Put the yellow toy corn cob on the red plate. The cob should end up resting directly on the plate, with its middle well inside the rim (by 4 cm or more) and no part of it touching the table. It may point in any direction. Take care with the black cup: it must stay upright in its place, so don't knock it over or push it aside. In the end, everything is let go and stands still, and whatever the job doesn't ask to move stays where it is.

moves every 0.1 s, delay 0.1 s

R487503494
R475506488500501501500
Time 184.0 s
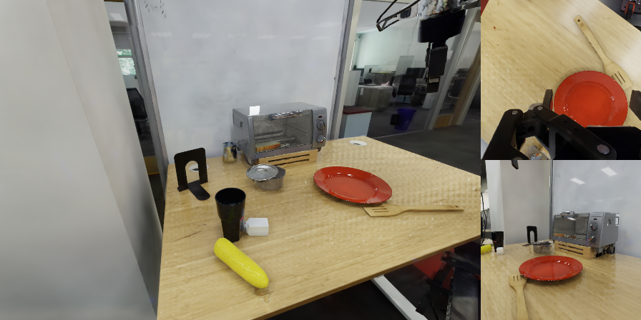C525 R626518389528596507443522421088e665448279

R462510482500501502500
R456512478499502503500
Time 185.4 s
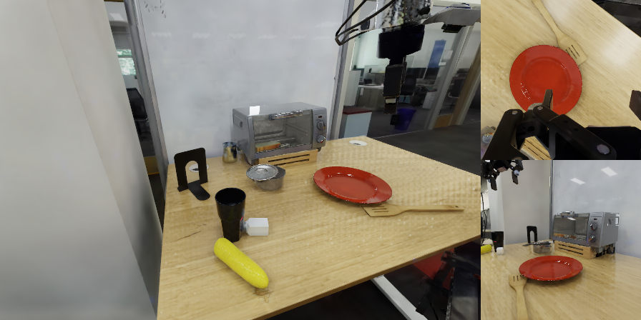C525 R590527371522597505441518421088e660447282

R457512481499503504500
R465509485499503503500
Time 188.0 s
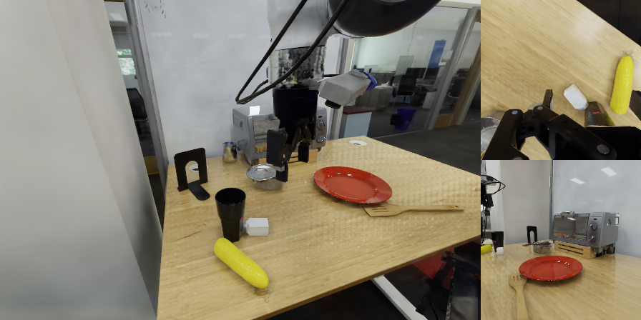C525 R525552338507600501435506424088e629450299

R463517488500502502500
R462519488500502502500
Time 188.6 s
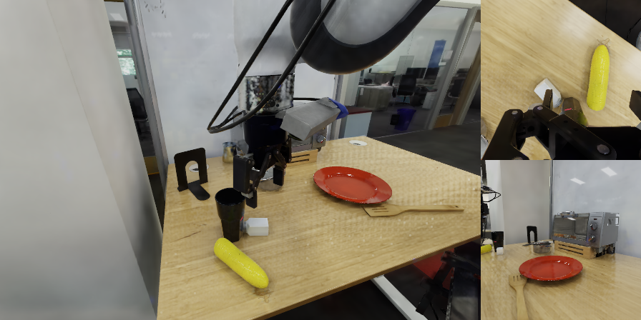C525 R511561331504600499434502425088e619455304

R469524493501502502500
R472523493
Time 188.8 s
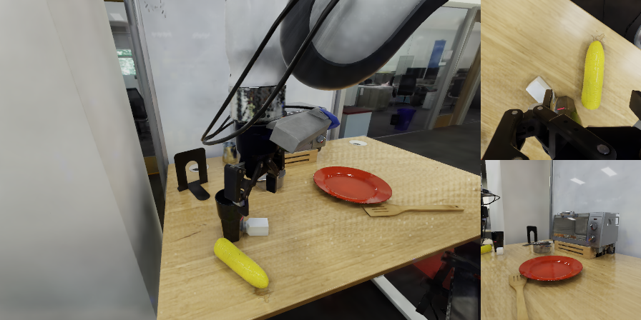C525 R507565329503600499434501425088e616456305

R477517496
R482514498501502501500
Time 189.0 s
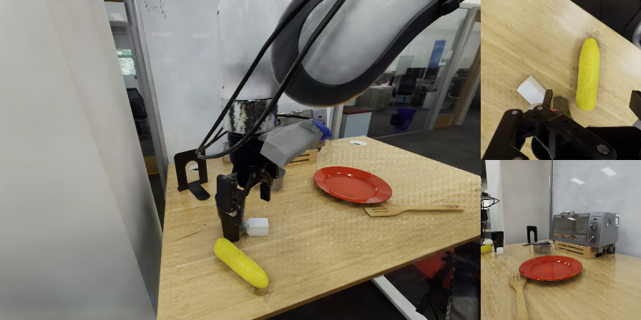C525 R504569328503600499434501425088e613458306

R486512500
R488511501
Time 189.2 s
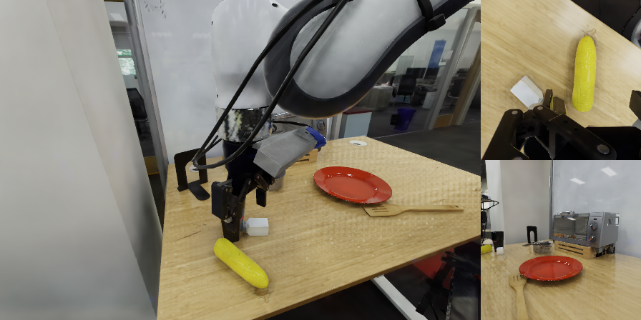C525 R502572327502600499433500425088e610460307

R490510501501502501500
R490509501
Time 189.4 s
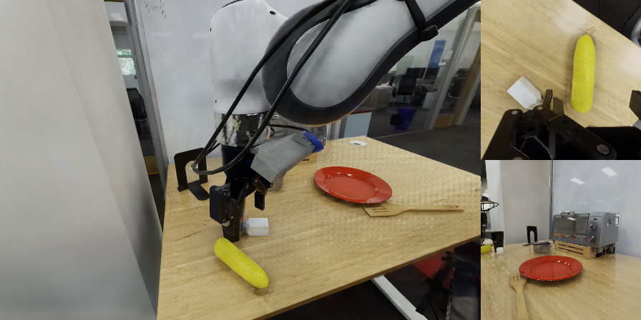C525 R502573327502600498433500426088e610460307

R491509501
R491509501502501501500
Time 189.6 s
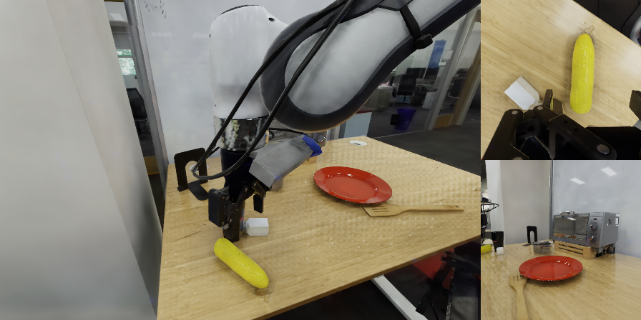C525 R501575327502600498433500426088e609461308

R492508501
R493506501
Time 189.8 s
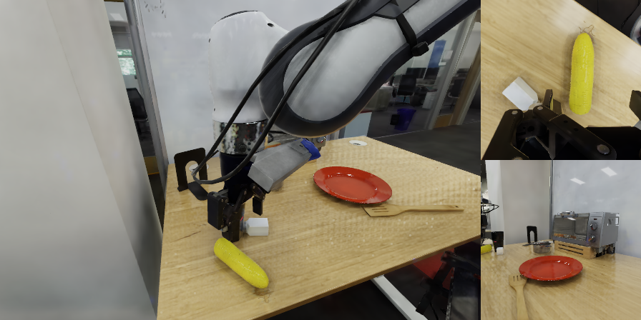C525 R500576326501600498433499426088e608462308

R494503502
R495501502
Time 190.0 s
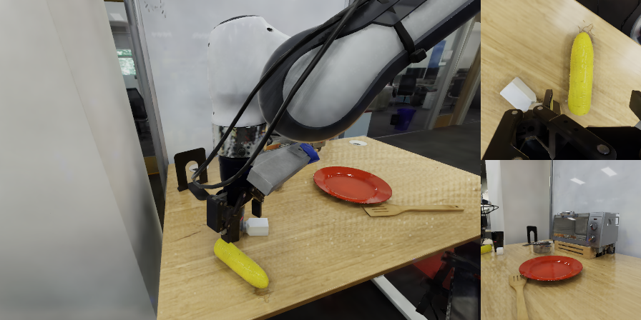C525 R500577326501600498433499426088e608462308

R495499503
R495499503
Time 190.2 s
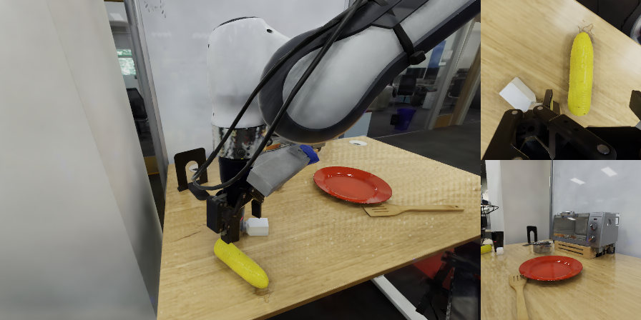C525 R500577326501600498433499426088e607462308

R495499503
R496500502
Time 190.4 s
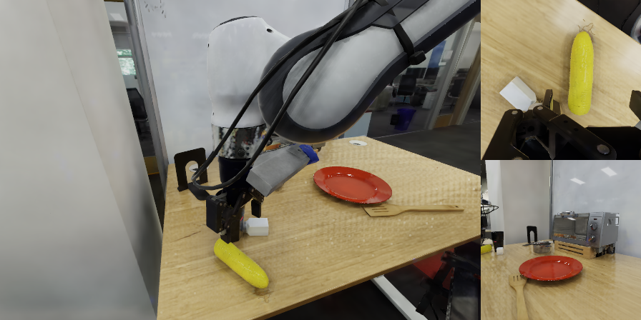C525 R500577326501600499433500426088e607462308

R497500501
R498501501
